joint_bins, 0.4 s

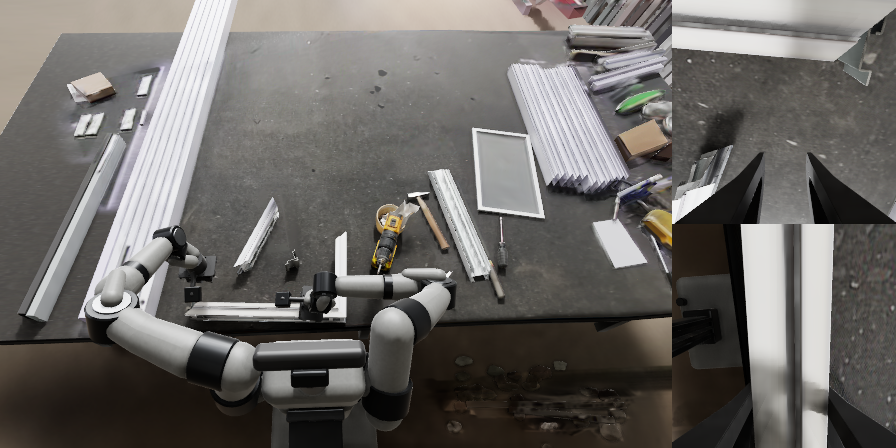R joints -45 34 -79 -131 40 74 1, 241 34 55, 2 26 -97, 100 -6 1, 37. L joints -81 65 -93 -85 -64 -58 -17, 337 343 111, -3 -1 -100, -3 100 -1, 27. Camera -131 -32 1194, 52 -3 -85, -4 -100 1

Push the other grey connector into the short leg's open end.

128 128 128 128 128 128 128 0 126 107 128 134 178 132 88 80
